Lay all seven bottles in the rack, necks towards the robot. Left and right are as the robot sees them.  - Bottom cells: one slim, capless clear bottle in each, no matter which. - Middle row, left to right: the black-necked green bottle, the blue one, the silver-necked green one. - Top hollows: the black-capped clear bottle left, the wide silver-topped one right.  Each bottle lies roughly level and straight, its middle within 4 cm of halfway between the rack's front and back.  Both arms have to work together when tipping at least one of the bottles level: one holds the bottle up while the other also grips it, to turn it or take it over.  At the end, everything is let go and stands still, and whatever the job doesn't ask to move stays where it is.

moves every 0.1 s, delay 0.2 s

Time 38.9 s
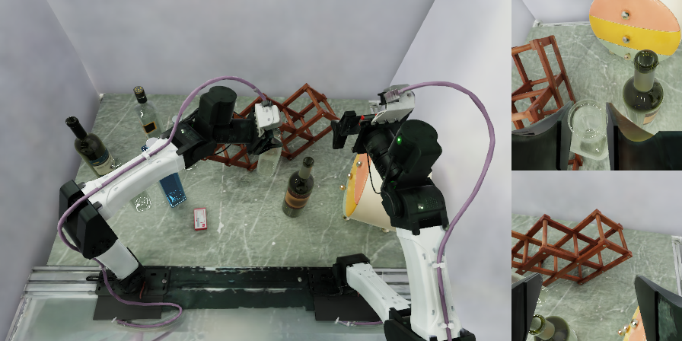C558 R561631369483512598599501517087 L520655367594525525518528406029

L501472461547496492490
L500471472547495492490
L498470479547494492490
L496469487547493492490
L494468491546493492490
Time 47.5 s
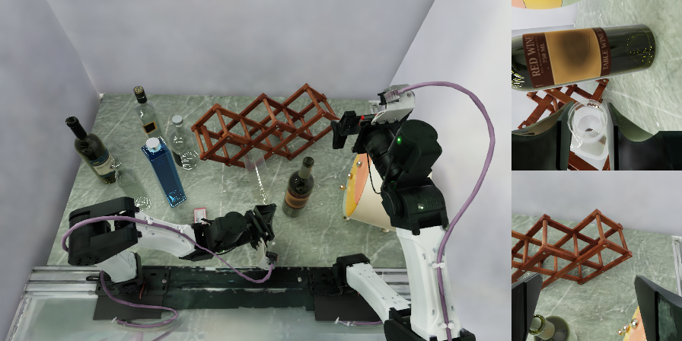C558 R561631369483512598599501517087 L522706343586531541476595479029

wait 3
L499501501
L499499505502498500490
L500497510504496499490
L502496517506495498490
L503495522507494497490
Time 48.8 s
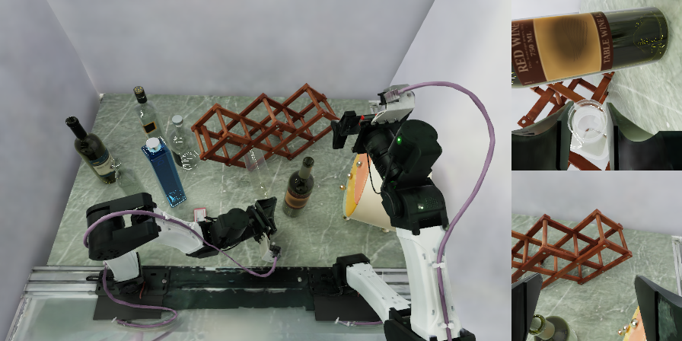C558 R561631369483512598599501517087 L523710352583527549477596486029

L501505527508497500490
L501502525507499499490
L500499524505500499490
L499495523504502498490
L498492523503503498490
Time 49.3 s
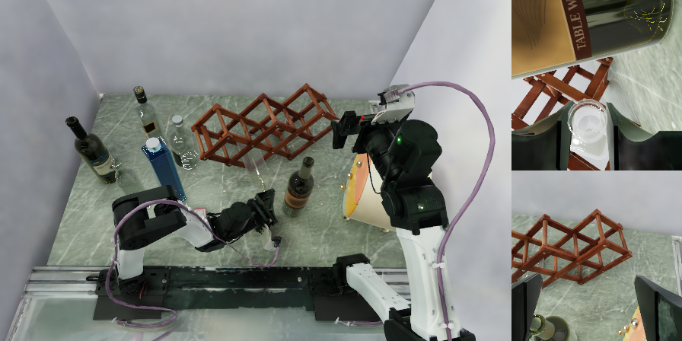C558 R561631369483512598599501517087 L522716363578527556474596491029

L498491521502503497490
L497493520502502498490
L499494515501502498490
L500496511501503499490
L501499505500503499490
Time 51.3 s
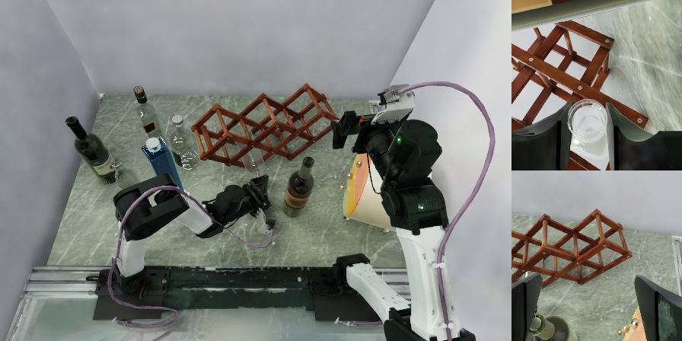C558 R561631369483512598599501517087 L518716374578527557473596492029

hold
L499498500
L500498500
L500497500
L500497500
L500497500
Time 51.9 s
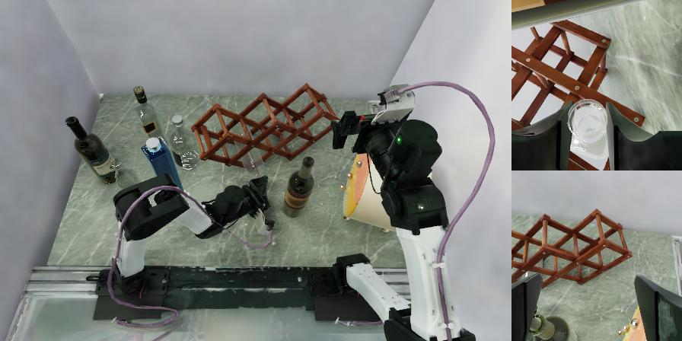C558 R561631369483512598599501517087 L517717374577528557472596491029

L503494505502501498490
L505491509504502497490
L503492515504502497490
L501493522504501496490
L498496528504500496490
L497498532504499496490
L498499529504499497490
L500497524504500497490
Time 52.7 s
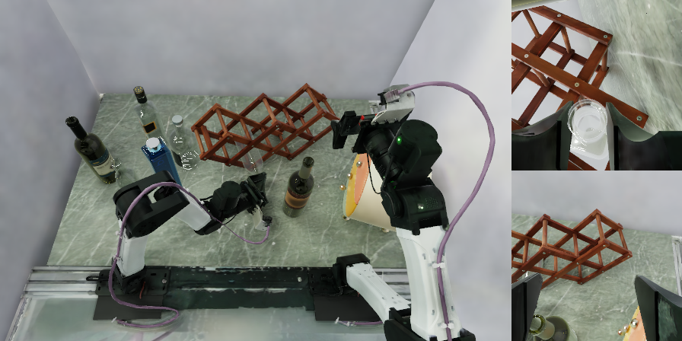C558 R561631369483512598599501517087 L515718380578527557473596492029

L503496516503500497490
L504497509502501498490
L505498506
L503501505501500499490
L498525500492499504490
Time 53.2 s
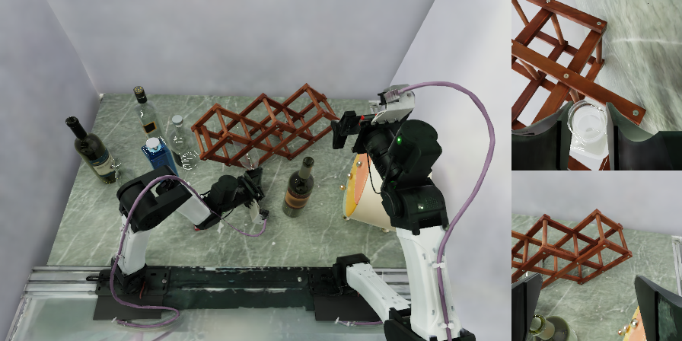C558 R561631369483512598599501517087 L513720383577527557472596491029

L494549495484499508490
L494548495484499507490
L494546496485498507490
L493544497485498507490
L492544497485497507490
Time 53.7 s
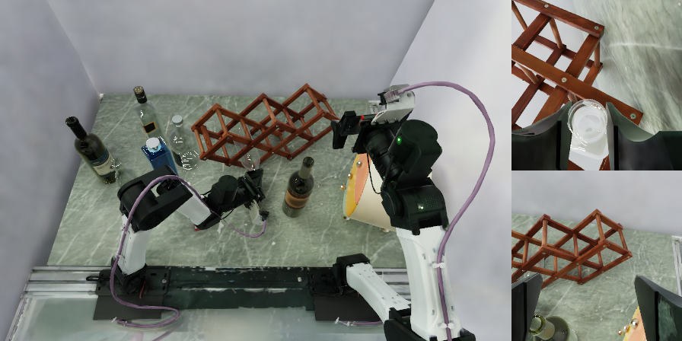C558 R561631369483512598599501517087 L514720382578528556472595491029

L492544497485497507490
L492544497485497507490
L496521501494498503490
L500499505502498498490
L499499505502499499530
L499500504501499499530
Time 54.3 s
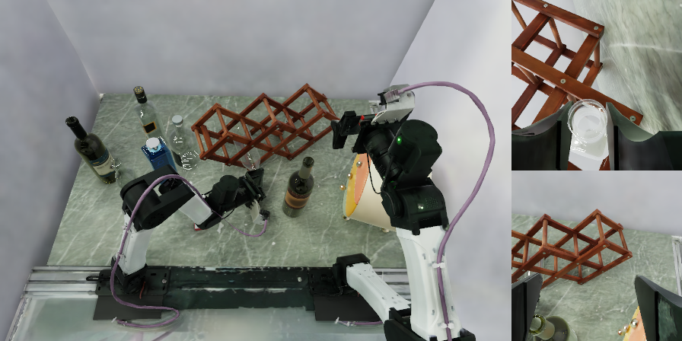C558 R561631369483512598599501517087 L515721383578528556472596492029

L499500503500499500528
L499502503
L499503503
L499503502
L499503502
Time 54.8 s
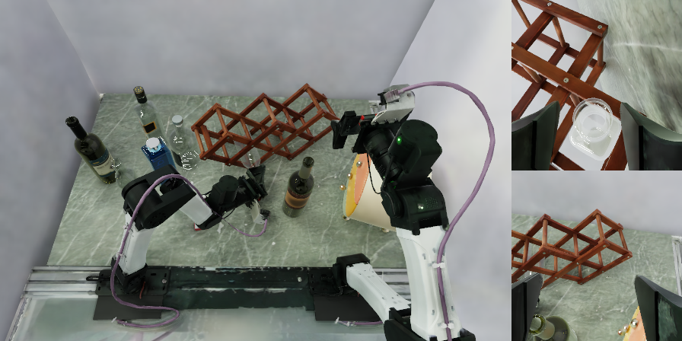C558 R561631369483512598599501517087 L515720384578526557473596493057

L499504502
L499504501
L499504500
L499505499
L499504499
L500504499
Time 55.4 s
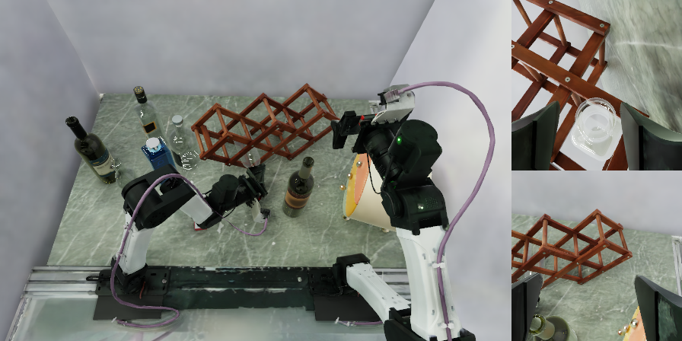C558 R561631369483512598599501517087 L515720384578526557473596493057

L500503499
hold
hold
hold
hold
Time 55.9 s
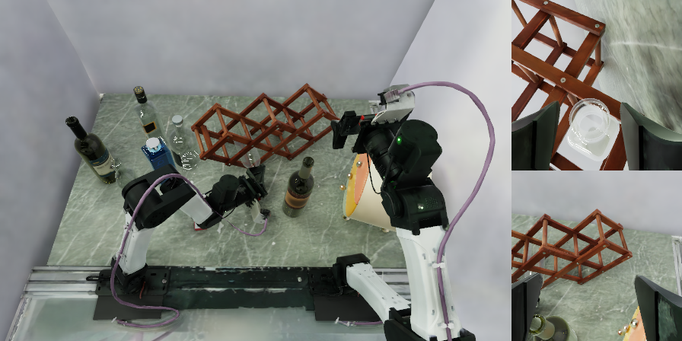C558 R561631369484512598599501516087 L514721384577527557472596492057

R510514499493516500500 L489500491499500500500
R519528497486533501500 L477500483497500500500
R497542485484532500500 L461501476492496501500
R480548474485528499500 L451492474489492499500
R474551466491522499500 L453467481488489491500
R479553463497520499500 L456454485487486486500
R492559467503520499500 L464443492488485481500
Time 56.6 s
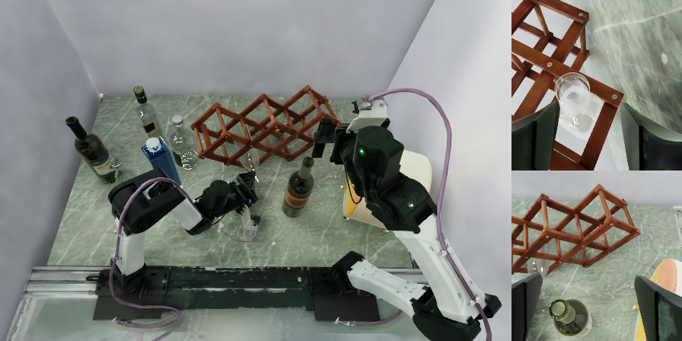C558 R547642361494526596600503506087 L503721377574533558471594483057

R498559471507519499500 L468440494488484478500
R507564477510518502500 L469447496486485478500
R513567482512518505500 L468455497484485479500
R504567489512515503500 L467457499484485479500
R491562494513511500500 L467453500484485478500
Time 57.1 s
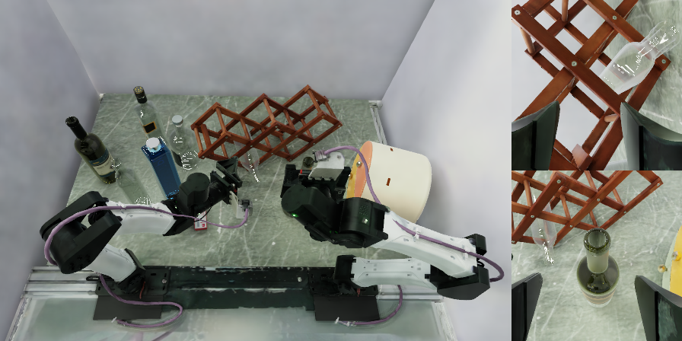C558 R539669349504526596600503495087 L492695376571519568501596472057

R495551501512509496500 L466453500485485477500
R506544506510509494500 L465456499484485477500
R515520507509506497500 L465459499484485478500
R512500506509504500500 L465462499484486478500
R509492505508502498500 L463463499484486477529
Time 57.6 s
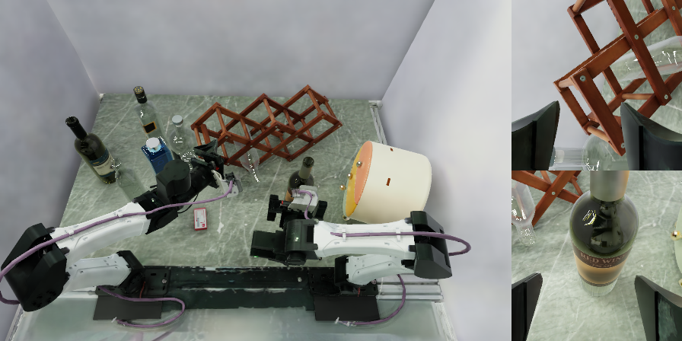C558 R537694347516522596599499483087 L481674377562511578533586462057

R507490504507501497500 L462465499484486477529
R508491504507501495500 L462466498485487477522
R508491504506500494500 L463467496485488476500
R508492503505500493500 L464470494485489476500
R507494502504500494500 L466471492485490476500
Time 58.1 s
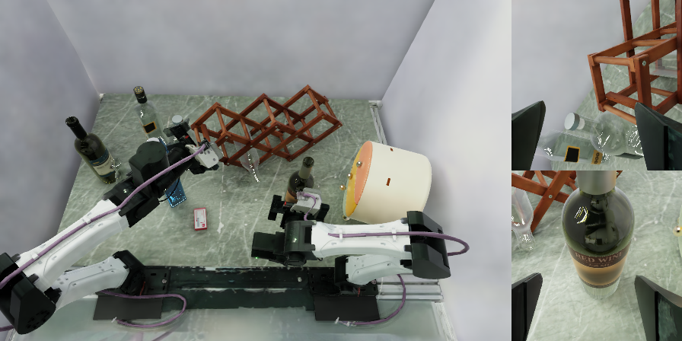C558 R537693348517519597598504482087 L467658378549508587561567459086

R505496501502500495500 L467472490486490476500
R504499500501500497500 L467474489486490476500
L466477486486490475500
L466478484487490475500
R499502500 L467480480488490475500
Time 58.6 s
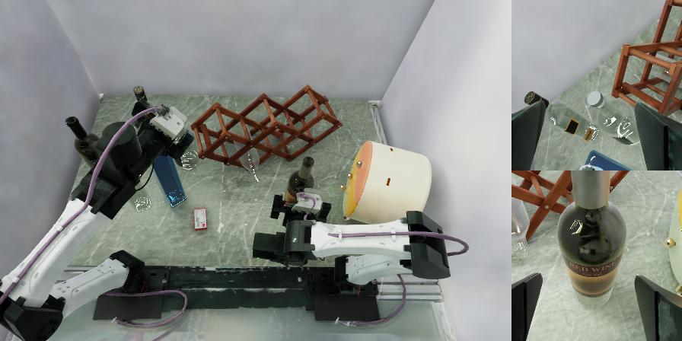C558 R539691348518514597598499482087 L451645378535509593584541465086

R499502500 L469481476488490475500
R499502500 L470482475490489476500
R499501500 L470482475492489477500
R498501500 L474485479495490482500
L478486482498491486500
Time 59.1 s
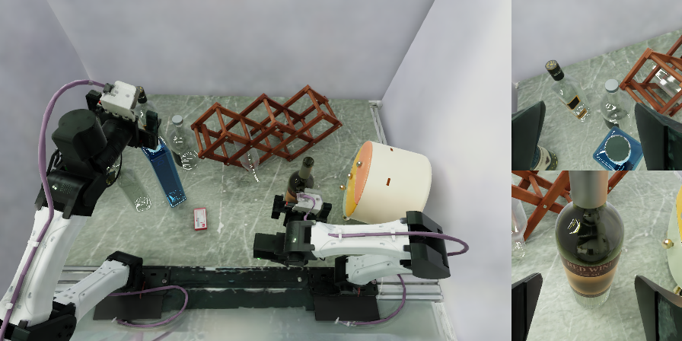C558 R539692348518514597598498482087 L436635373519512598597513480086

L490492487499496491500
L498496491499500494500
L502499494500501497500
L503498495
L503497496
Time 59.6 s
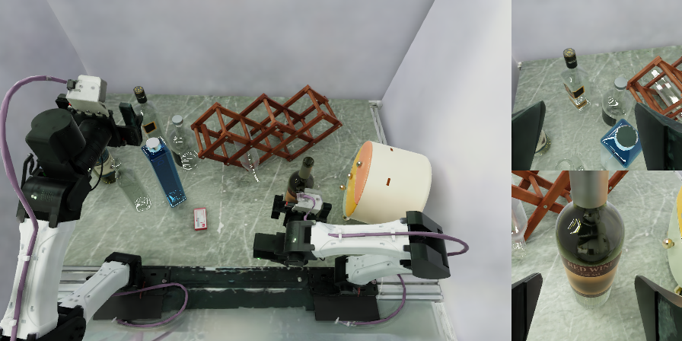C558 R539692348518514597598499482087 L429632370510513599599502489086

L503496496
L503497497
L503498498
L502499499
hold
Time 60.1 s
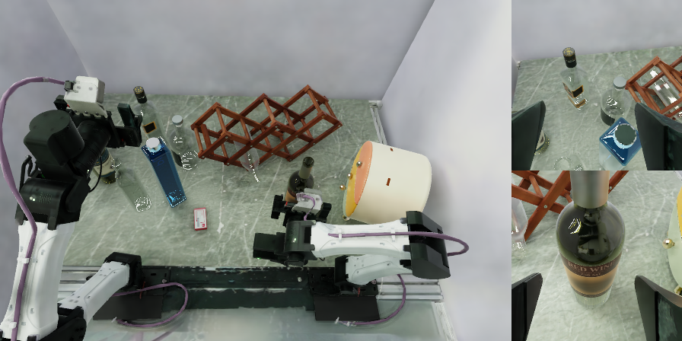C558 R539692348518514597598499482087 L430631369511512599599501489086

hold
hold
hold
hold
R488504510499497503500
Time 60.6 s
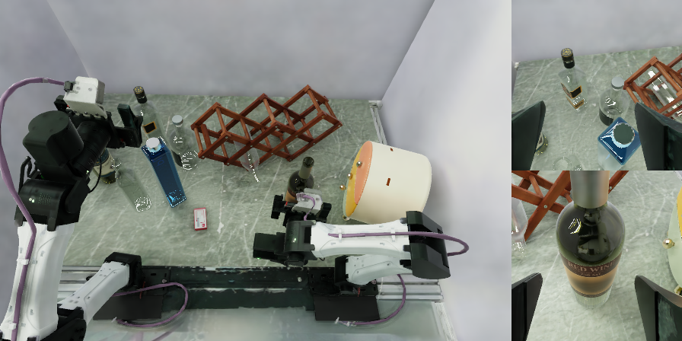C558 R539692348518514597598499482087 L430631368512512599599501488086

R476507520499495505500
R484512527501495507500
R489511530502495506500
R496518531503496502500
R502521532503497501500
R502516529503497501500
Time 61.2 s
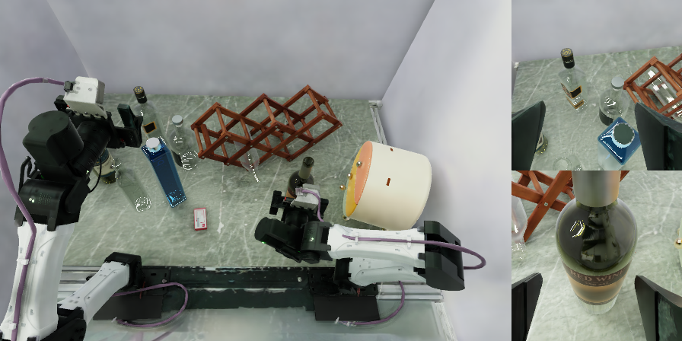C558 R539699355518517597598500482087 L430631368512512599599501488086

R499511525504497503500
R495505519503496503500
R496505514502497502500
R495501508502497502500
R495500505502498503500
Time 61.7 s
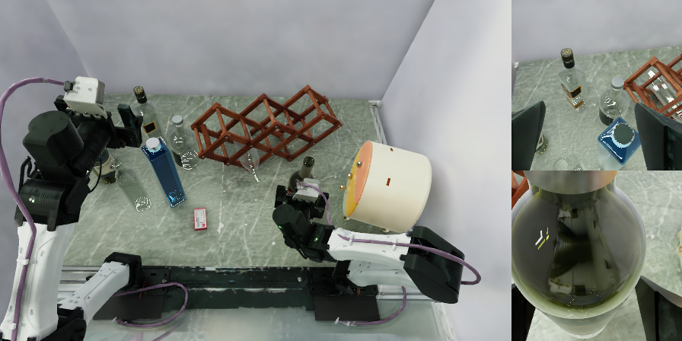C558 R544706363520516597598496480087 L430631368512512599599501488086

R494500502502497503500
R495500501501498503500
R496501500501498503500
R497501500501498502500
R497501500501498502460
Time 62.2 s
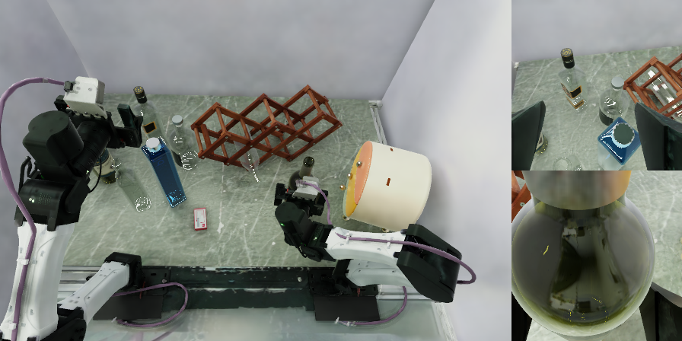C558 R543706364519515597598497481087 L430631368512512599599501488086

R498501500500499501460
R498500500500499501460
R499500500500500501460
R499500500500500501460
R499499500500500501460
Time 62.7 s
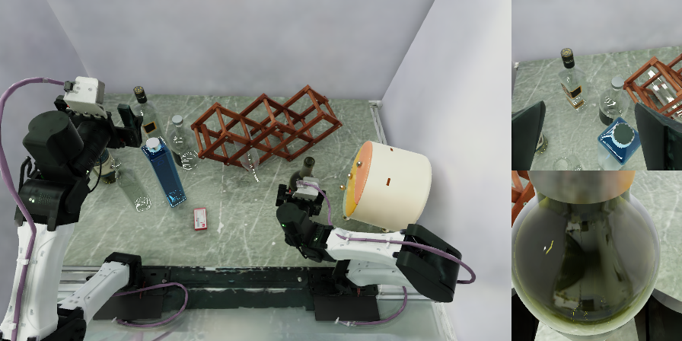C558 R543706364518515597598498482075 L430631368512512599599501488086

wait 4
R497476503503501503490
R495453506507502506490
R491433509508499505490
R486416512510496506490
R482413513511492503490
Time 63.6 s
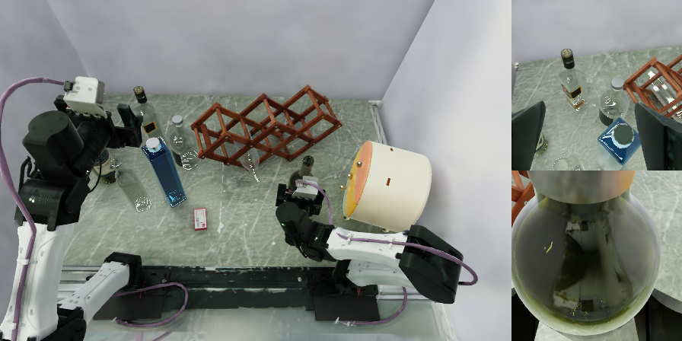C558 R542702365517515597599497483075 L430631368512511599599501488086

R482420513510489498490
R480430512510486493490
R478432513510484491490
R476428512512482490490
R475422512515481490490
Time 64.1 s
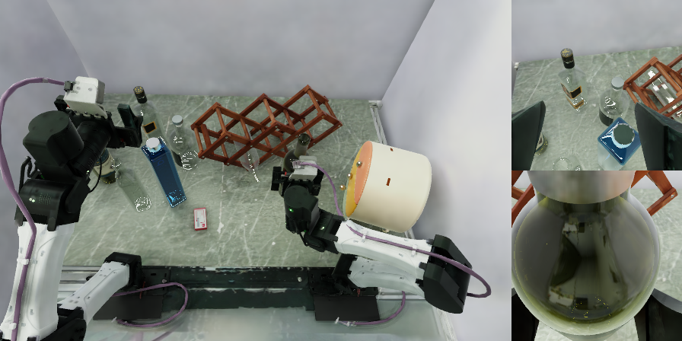C558 R533680369501508600600491499075 L430631369512512599599501488086

R477417511517480490490
R479415509519479490490
R483413507521480490490 L512495502504508504474
R485411504523480490490 L524490504508516508474
R487411500524480491490 L533487503511522510480
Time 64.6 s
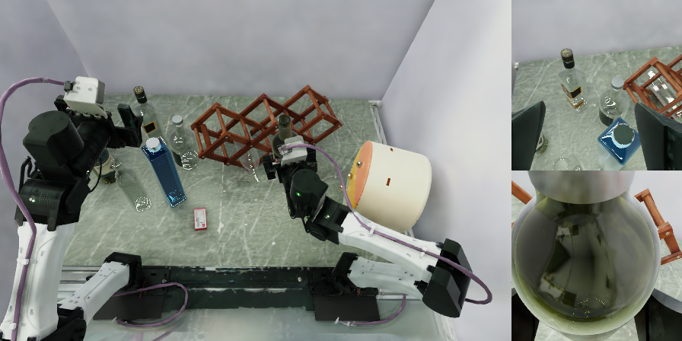C558 R526665374482502598595475518075 L430631369512511599599501488080

R490410496525480492490 L538484501512526512500
R492409493526481493490 L540483500514527513500
R495408490528481494490 L540483499514527513500
R496409487529482494490 L541485496515527513500
R498409485530482495490 L541485494515527513500
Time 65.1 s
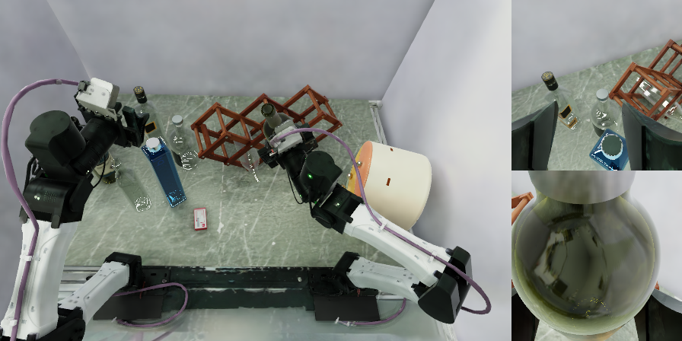C558 R521651376460497591582455534075 L440627370535502594593514465060

R498413485530483495490 L541487492516526513500
R497416485530483495490 L540488491516526513500
R497420487530483495490 L540490490516526513500
R495424488530483494490 L539490489516526512500
R495427488530483494490 L539489487517526512500
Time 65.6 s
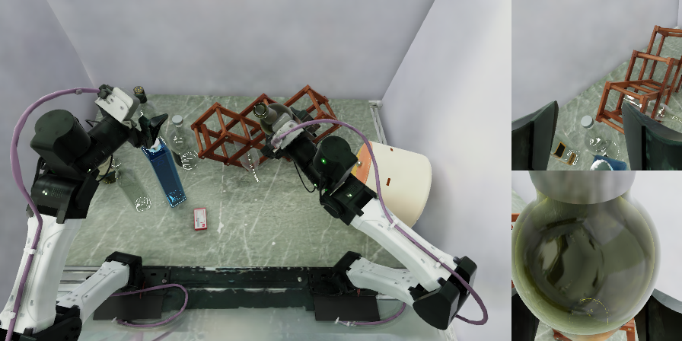C558 R519639376440493580565437543075 L454623368563493577574535443060

R494429487531483494490 L538490486518526512500
R494433486530483493490 L537487484519525511500
R495435486531483493490 L536484483520525511500
R495439486530483493490 L535484481520525510500
R495444487529482492490 L534484481520525510500
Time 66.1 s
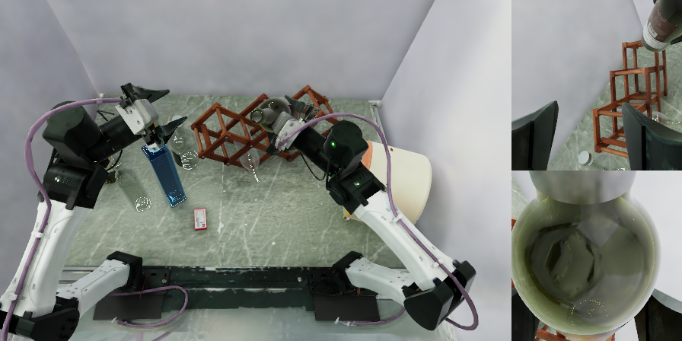C558 R516635377426494567548425546075 L466621366581491557553551433060

R494450488527482492490 L533484481521525509500
R494454489526481491490 L533485480521525509500
R494457490525481491490 L532488480520525509500
R495460491524480492490 L532490480520525508500
R496460492524482493490 L531494481519525508500
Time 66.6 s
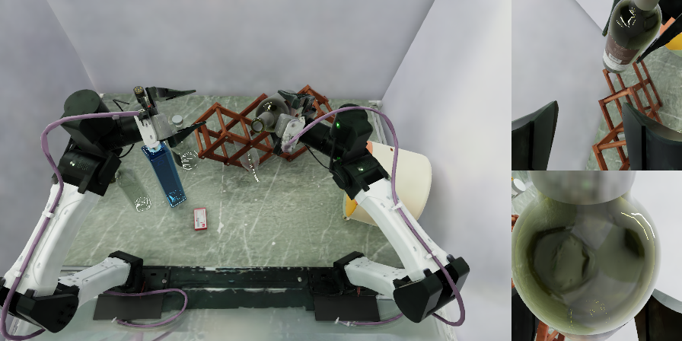C558 R514636379413503549524416549075 L480619362596492527525570433060

R497460493524483495490 L530498481518525507500
R498459494523487497490 L530500482516525507500
R499456495523490500490 L529502482515525506500
R500461494519493501490 L529502485514523505500
R501466494516495502490 L528504489512520504500
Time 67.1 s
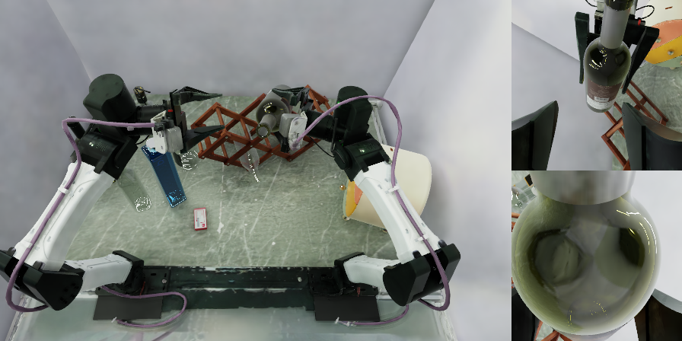C558 R513638381407509536511414549075 L490620359600496501504583444060

R501465493516496502490 L529504489509517503500
R501462493516497503490 L530503487506515503500
R501460494518497503490 L521502487503510502500
R502457494518498504490 L511500489501506502500
R501456494519498504490 L502500492499503502500
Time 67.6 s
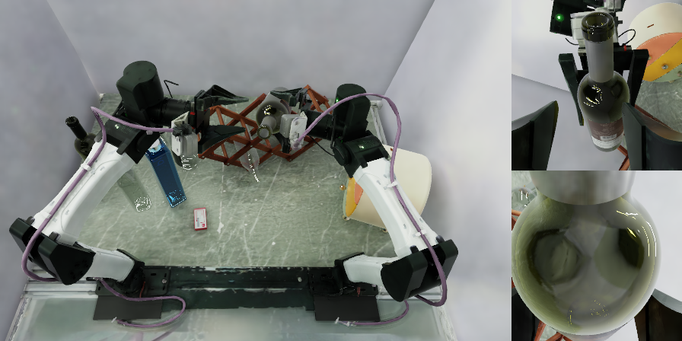C558 R513640380407512534508415552075 L502621357598499481492589455060

R502455494519498504490 L499499494499502502500
R502470496513498502490 L499499494498502502500
R501489497504499500490 L499499493498502502500
L500500494498502501500
R500503499 L500502496497502501500
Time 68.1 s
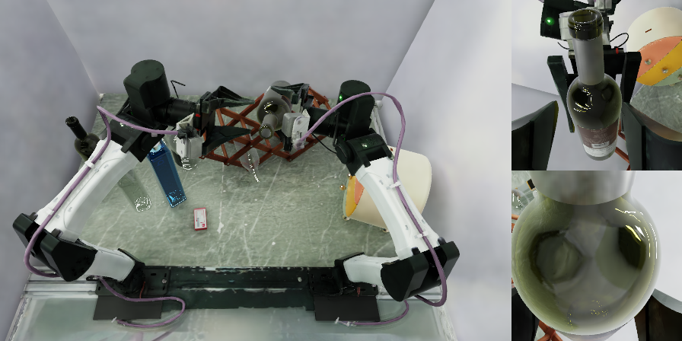C558 R513634380406508533508411545075 L502621357598500480491590457060

L501502497
L501502498
R500498500 L500502499
R500497500
R500497500
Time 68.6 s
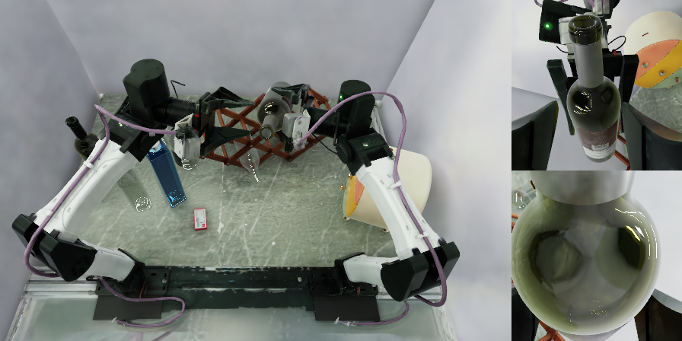C558 R513636379406510533507412548075 L502621355598500478490589456060

R500498500
R500498500
R500498500
R500498500
R500498500
